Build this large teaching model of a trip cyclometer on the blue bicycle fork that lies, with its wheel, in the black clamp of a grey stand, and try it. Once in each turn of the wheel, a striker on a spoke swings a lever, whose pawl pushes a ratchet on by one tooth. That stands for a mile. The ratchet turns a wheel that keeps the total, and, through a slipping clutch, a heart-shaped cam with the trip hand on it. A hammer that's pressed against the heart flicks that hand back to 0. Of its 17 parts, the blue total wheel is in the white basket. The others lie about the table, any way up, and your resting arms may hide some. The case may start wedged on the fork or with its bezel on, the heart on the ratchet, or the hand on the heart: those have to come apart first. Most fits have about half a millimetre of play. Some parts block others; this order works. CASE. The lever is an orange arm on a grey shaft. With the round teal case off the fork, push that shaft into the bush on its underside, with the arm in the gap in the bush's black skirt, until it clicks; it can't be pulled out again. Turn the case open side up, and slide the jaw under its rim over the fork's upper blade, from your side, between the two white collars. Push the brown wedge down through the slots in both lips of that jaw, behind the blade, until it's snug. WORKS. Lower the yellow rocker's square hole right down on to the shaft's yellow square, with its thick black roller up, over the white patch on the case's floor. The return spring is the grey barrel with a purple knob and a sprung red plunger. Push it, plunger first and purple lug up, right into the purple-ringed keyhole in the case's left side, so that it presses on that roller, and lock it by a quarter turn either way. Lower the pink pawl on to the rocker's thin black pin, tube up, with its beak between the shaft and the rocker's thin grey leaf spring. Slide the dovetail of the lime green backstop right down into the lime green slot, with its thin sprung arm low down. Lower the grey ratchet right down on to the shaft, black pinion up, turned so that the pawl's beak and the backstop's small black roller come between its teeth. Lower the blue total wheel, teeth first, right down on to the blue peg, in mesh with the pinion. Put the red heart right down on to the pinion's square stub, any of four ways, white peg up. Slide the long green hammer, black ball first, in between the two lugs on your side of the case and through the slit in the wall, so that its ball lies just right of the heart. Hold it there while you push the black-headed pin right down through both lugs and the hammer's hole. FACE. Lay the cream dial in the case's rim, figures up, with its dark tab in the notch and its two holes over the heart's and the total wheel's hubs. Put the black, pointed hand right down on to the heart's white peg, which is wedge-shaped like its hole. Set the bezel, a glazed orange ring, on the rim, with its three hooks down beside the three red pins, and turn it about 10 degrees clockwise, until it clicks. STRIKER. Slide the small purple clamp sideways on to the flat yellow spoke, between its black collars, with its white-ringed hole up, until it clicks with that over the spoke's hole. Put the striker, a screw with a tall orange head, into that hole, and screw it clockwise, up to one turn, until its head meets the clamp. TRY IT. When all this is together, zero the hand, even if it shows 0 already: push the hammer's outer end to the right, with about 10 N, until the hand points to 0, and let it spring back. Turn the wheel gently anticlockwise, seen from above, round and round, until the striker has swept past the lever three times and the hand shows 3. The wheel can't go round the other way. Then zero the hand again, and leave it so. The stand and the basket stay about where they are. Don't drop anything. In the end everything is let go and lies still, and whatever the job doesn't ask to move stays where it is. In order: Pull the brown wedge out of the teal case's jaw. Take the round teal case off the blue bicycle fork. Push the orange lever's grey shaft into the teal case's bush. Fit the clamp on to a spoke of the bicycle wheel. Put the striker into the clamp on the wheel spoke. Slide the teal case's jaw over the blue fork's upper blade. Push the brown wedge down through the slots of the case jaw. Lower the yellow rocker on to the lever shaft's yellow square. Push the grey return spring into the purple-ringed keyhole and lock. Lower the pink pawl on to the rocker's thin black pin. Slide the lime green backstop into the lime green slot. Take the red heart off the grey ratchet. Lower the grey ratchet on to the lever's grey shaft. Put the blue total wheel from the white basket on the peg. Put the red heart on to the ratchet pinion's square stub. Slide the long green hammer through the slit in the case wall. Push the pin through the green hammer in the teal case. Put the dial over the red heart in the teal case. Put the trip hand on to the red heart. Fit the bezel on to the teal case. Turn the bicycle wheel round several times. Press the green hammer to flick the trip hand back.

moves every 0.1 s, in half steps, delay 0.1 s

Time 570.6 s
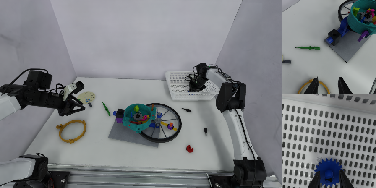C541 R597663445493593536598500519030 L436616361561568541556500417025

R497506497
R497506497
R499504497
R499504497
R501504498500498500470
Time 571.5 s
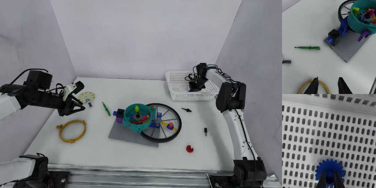C541 R597663445493593537598500519012 L436616361561568541556500417025

R502504494498500499489
R502504494
R500504494
R500504494
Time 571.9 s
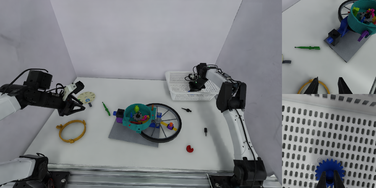C541 R597663445493593537598500519012 L436616361561568541556500417025

R500504494
R502504494
R500504494
R500504494
R500504496
R500504496
R500504494
R500504496
R500504496
R500504496
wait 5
R502462501502500501490
R502422501508500501490
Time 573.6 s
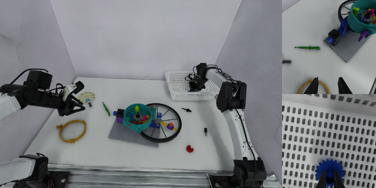C541 R597663445493593537598500519012 L436616361561568541556500417025

R500376504517500500490
R497334518534500500490
R496334526536498501490
R498346533539500500490
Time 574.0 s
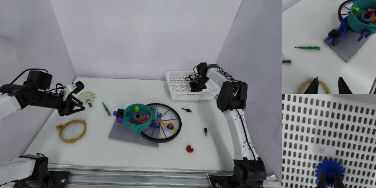C541 R597660441493595532598501519012 L436616361561568541556500417025

R481340533542496501490
R462340522542494501490
R466354521538494501490
R470362534540494502490
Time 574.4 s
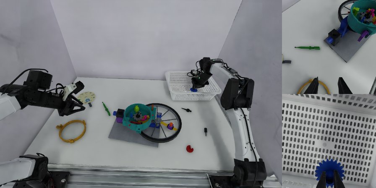C541 R596650439493593536598500520012 L436616361561568541556500417025

R449358534542492503490
R429358524542488503490
R433362524542490503490
R446368524539492504490
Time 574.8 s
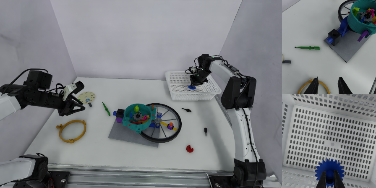C541 R590644438491592539597500524012 L436616361561568541556500417025

R447372527539492504490
R440382522537492505490
R433382520537490505490
R414374512536488507490
